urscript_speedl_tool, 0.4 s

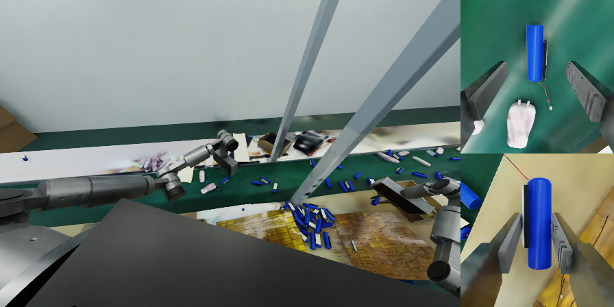R 778 665 299, 25 93 27, 54 10 -84, 23. L -29 667 462, 1 100 0, 68 -1 -73, 50. Base. Head 14 46. Camera 716, 0 72 70, 100 0 0

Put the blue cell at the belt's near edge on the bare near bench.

speedl(in_tool([0.012, 0.013, 0.092, -0.01, 0.04, 0.02]), a=5) # right
rq_move(255) # right
speedl(in_tool([0.000, 0.000, 0.000, 0.00, 0.00, 0.00]), a=5) # left
rq_move(115) # left
set_base([0.000, 0.000, 0.000])
set_head([0.00, 0.00])
